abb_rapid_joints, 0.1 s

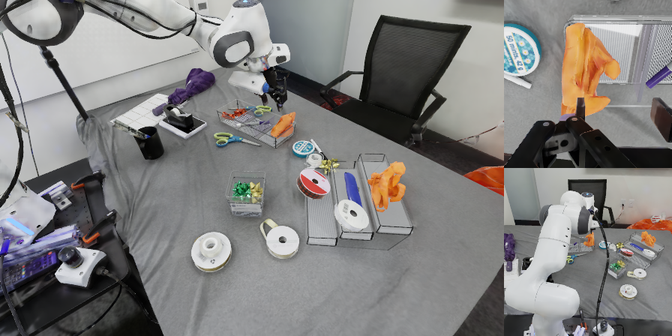R joints -9 50 3 -75 4 140 -22, 807 -85 141, 26 4 -97, -18 98 -1, 66. Camera 301 -730 599, 38 63 -68, 81 -58 -8
MoveAbsJ [-8.8,50.2,2.7,-74.8,3.6,140.0,-21.7], vmax, fine, tool0;
g_MoveTo 66.1;

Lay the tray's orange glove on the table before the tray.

MoveAbsJ [-10.6,48.4,3.1,-77.0,4.4,140.4,-23.2], vmax, fine, tool0;
g_MoveTo 65.9;
